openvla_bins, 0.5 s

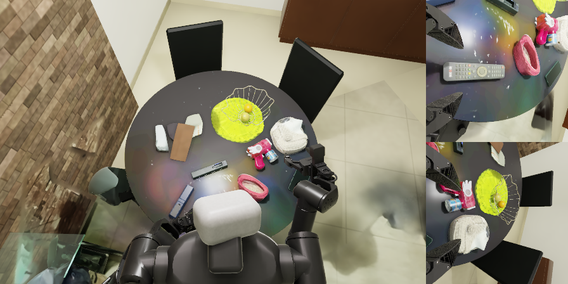R 378 37 1209, -18 -45 87, 97 -25 7, 92. L -15 368 1248, 58 10 81, 43 80 -41, 85. Camera 1364, 0 -45 -89

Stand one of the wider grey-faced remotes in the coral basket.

128 128 128 128 128 128 255 132 133 141 128 128 128 235
